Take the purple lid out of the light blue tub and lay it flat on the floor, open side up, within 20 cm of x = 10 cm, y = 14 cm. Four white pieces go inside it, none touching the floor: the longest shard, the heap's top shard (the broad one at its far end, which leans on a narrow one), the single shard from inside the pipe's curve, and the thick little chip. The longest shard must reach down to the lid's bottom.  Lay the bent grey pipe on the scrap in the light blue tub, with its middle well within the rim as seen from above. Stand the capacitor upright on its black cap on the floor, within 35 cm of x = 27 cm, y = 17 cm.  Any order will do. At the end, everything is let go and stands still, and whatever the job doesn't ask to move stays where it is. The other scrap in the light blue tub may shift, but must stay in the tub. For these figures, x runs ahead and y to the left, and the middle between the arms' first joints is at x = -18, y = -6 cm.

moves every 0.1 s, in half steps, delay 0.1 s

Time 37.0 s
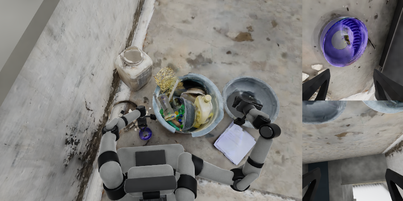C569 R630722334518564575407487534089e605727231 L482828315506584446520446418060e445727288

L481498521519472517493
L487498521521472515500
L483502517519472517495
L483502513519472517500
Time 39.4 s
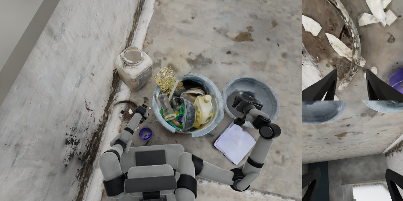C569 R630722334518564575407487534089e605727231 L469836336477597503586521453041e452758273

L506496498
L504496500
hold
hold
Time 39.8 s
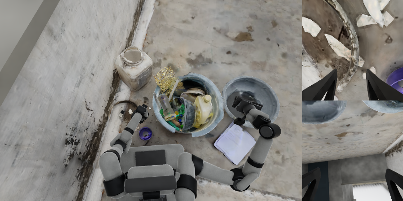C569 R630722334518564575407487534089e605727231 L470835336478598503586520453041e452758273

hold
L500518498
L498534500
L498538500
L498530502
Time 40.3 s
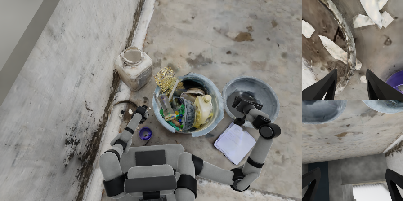C569 R630722334518564575407487534089e605727231 L470839335480598501586519453041e453758273

L502520506500502500500
L502512504
L500510506
L500512504
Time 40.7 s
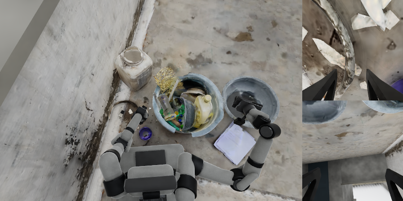C569 R630722334518564575407487534089e605727231 L470843335480598500587518453041e454756275

L500514502
L498514502
L498514504
L500508504
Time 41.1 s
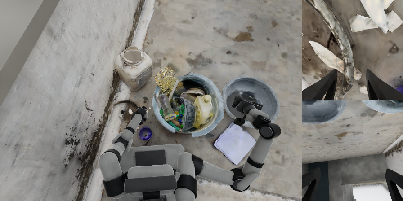C569 R630722334518564575407487534089e605727231 L470846335480598500586518453041e455756276

L500502504502502500460e504504496
L502500504502502500460
L502502502502500500474
L500502498500500500486
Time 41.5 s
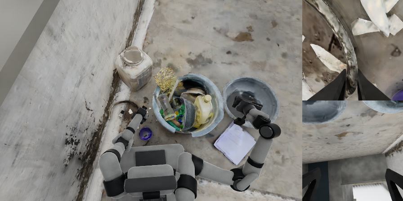C569 R630722334518564575407487534089e605727231 L469846336480598502586519452015e456756276

L500502498500500500486
L500502498500500500486
L502502500
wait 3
L506484496
L511468493
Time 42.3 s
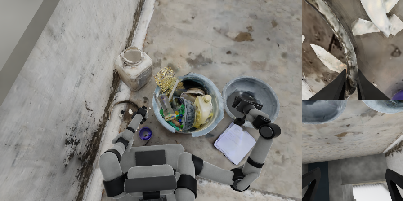C569 R630722334518564575407487534089e605727231 L470846336480598502586519452015e455756275

L509438491500514502490
L499416488502528504490
L489414489502536502490
L474418500504538504490
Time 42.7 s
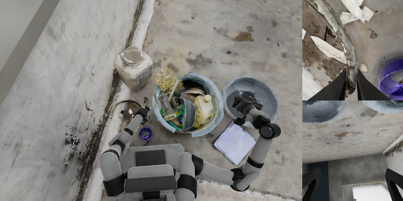C569 R630722334518564575407487534089e605727231 L475834332483598503580515441014e448756273

L466422506506538506490
L474420506506538506490
L480422501502538504490
L484422503502538502490
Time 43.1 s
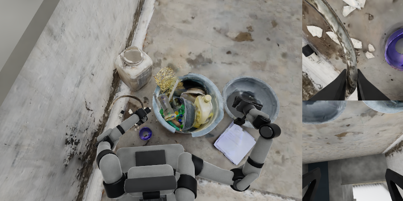C569 R630722334518564575407487534089e605727231 L471820330482598509560518422014e433742276

L480416507504538500490
L480412507506540500490e459362517
L478400502506538502490e465348508
L478386504506536502490
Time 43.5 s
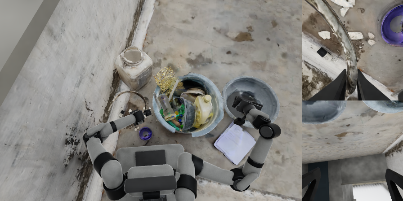C569 R630722334518564575407487534089e605727231 L470805328486598513536517408014e424719280

L477374508506530502490
L476374504504524502490
L474374504506518502490
L474376502504516502490
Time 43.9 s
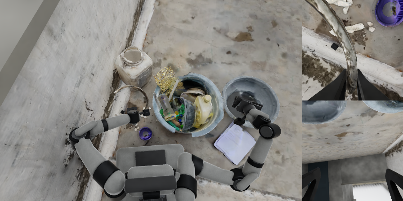C569 R630722334518564575407487534089e605727231 L468782327490598516517517403014e419693275

L474378500504514502490
L474376500504514504490
L478376499504514502490
L478376497506512502490
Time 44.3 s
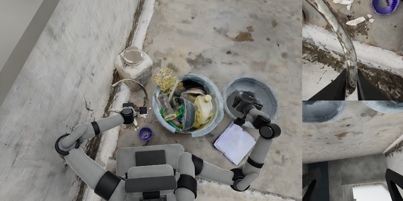C569 R630722334518564575407487534089e605727231 L464759326492598517506517402014e417673263

L476378496506512502490
L476378496504514502490
L486376497504516502490
L496372502506518500490
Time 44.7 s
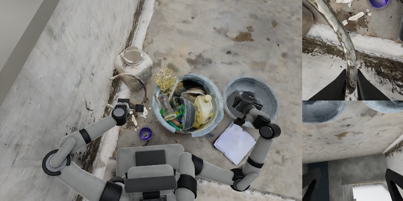C569 R630722334518564575407487534089e605727231 L461736324493598517496517401014e417661249

L526388508506526500490
L543406511504532500490
L561442512502534500490
L569470515504530502490
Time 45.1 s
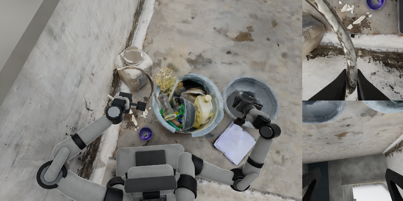C569 R630722334518564575407487534089e605727231 L468717324498598519477518405014e418656242

L561486512502526502490
L563492510500526500490
L565494514502524500490
L567496515502526500490
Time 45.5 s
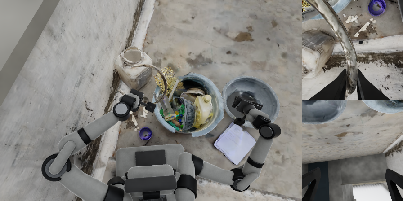C569 R630722334518564575407487534089e605727231 L482714326501598520459519411014e421656249

L569496513502528500490
L569496515502526500490
L569498515502526502490
L571498513500526502490
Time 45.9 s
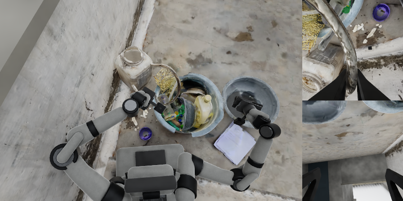C569 R630722334518564575407487534089e605727231 L496714329505598520443519420014e426657257

L573498511500526500490
L575498511502526500490
L546498507502516500490
L546498507502516500490
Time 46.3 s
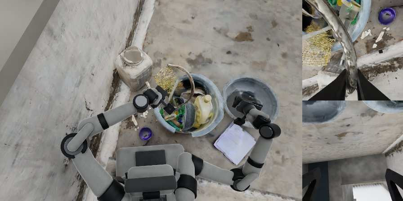C569 R630722334518564575407487534089e605727231 L510714330508598518430519431014e433659266

L555498512502520500490
L576500509502526500490
L552500502500518500490
L546512505500514500490
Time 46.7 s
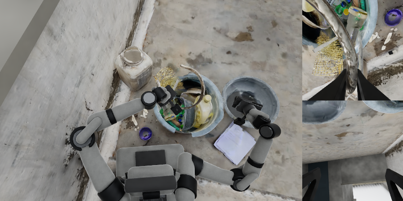C569 R630722334518564575407487534089e605727231 L521715331511598517421519442014e439661273

L551522512500518500490
L567532511498522500490
L548518501498516500490
L528532504498510498490
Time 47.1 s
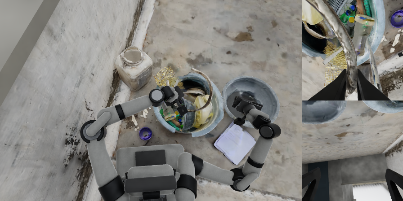C569 R630722334518564575407487534089e605727231 L532720332513598514414519452014e445665279

L517550509498508498490
L519570509496506498490
L514552503
L510546503498504498490
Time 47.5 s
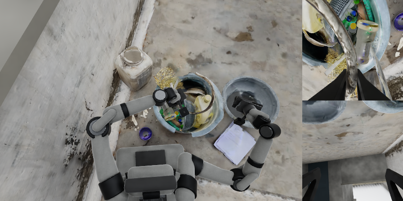C569 R630722334518564575407487534089e605727231 L536730332515598511412518455014e448671283

L503556508
L500576506496502498490
L498556504
L501548508498500498490
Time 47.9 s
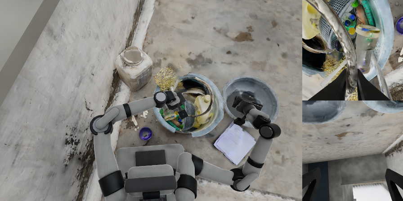C569 R630722334518564575407487534089e605727231 L536741333516598508412518456014e449676286

L502558506498502498490
L502576502496502498490
L498556502
L502548506498502498490
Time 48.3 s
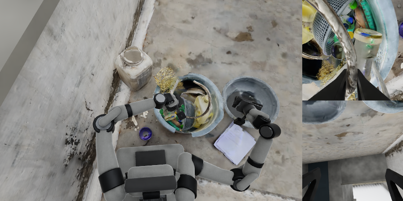C569 R630722334518564575407487534089e605727231 L537753333517598505412518456014e450682288

L501558508498502498490
L502568506496502498490
L498556500
L502540504498502498490
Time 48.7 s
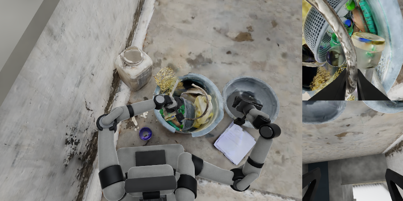C569 R630722334518564575407487534089e605727231 L537764333519598502412518457014e451688290

L502534506
L500534504
L498528502
L500520504
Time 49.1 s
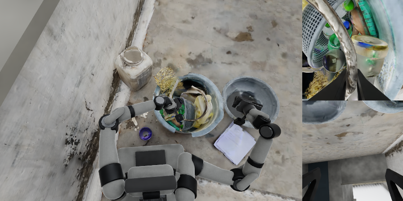C569 R630722334518564575407487534089e605727231 L537770334519598501411518457014e452692291

L500516506
L496518504
L494522504
L492524503
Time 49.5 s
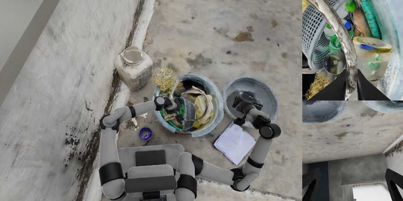C569 R630722334518564575407487534089e605727231 L538772334521598501412519457014e452694292

L490524503
L488520503
L488516503
L486514503
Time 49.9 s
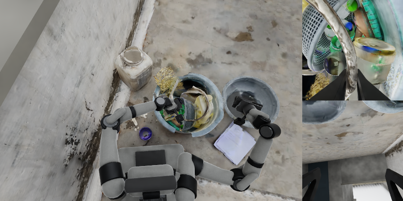C569 R630722334518564575407487534089e605727231 L539774334522598502412520457014e453695292

L486514501
L486514501
L486514501
L488510503
L490506503
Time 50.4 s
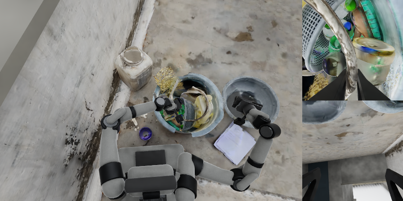C569 R630722334518564575407487534089e605727231 L539775334521598502412520458014e453695292

L494504502
L496502502
L496502502
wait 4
L498500500498500500526
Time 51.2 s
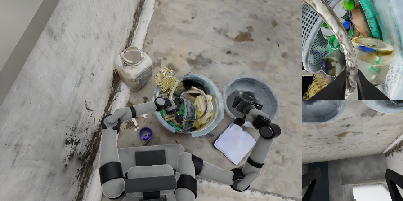C569 R630722334518564575407487534089e605727231 L538776334520598502411519458014e453695292

L498500500498500500526
L504496500500500498521
L514490499
L514490499
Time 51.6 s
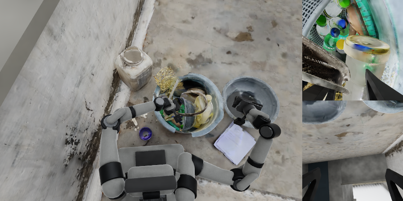C569 R630722334518564575407487534089e605727231 L536777334518598501411517457039e453695292

L510492499
L506494500
L502470500
L496448500
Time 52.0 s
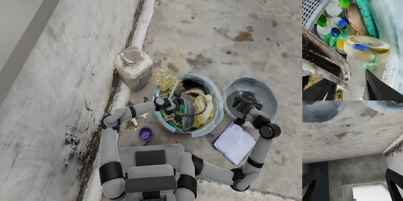C569 R630722334518564575407487534089e605727231 L536776334518598501411517457039e453694292

L490432501
L484436499
L488464497
L496488498
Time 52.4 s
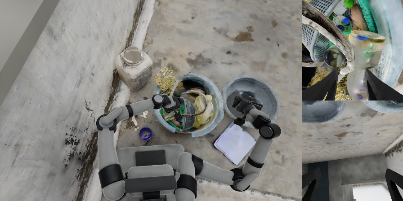C569 R630722334518564575407487534089e605727231 L535765335519598503411519458039e450689290

L498500494
L498502494
L498502494
L498502494
L498502496
L500500496
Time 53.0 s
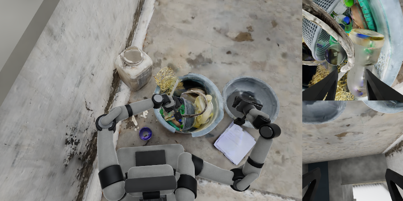C569 R630722334518564575407487534089e605727231 L535764335519598503411518458039e450688290

hold
hold
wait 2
L475496486502486500500
L448490472504472502500
